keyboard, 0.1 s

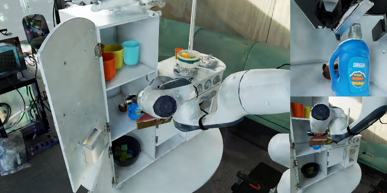R -39 563 870, -30 42 86, 94 0 33, 60. Camera 589, 0 54 84, 100 0 0

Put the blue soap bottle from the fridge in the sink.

> x1
